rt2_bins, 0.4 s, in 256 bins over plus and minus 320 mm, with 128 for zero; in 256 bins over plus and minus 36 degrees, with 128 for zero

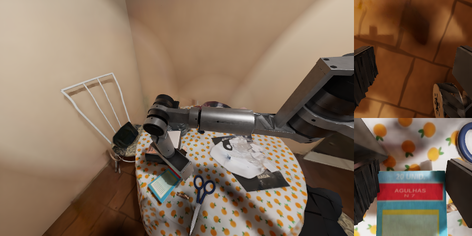R 632 -1 53, 23 -18 -96, -69 -72 -3, 61. L 403 448 -398, 23 1 -97, -2 -100 -1, 72. Base. Camera 364 0 510, 80 1 -60, 2 -100 0

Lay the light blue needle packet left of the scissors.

0 127 131 116 127 128 129 184 128 128 128 128 128 128 0 128 128 128
